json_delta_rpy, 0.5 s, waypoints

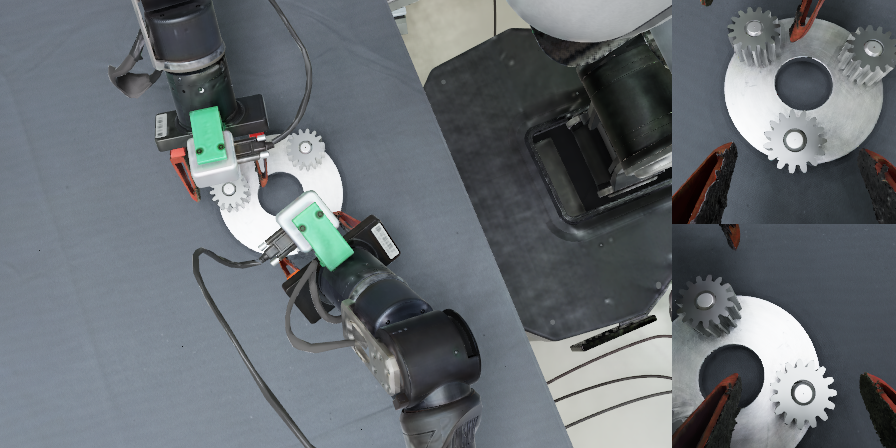R 330 -56 58, 12 64 -76, 98 -18 1, 61. L 272 40 62, 18 -62 -76, -96 -29 0, 62. Camera 294 153 823, -6 -16 -99, -93 38 0

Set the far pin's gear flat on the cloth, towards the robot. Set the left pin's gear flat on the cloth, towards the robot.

{"right": {"position": {"x": 0.8, "y": -5.3, "z": -2.0}, "rotation": {"roll": -1.1, "pitch": 0.8, "yaw": -1.0}}, "left": {"position": {"x": 0.2, "y": -0.1, "z": 0.1}, "grip": 0.76}}
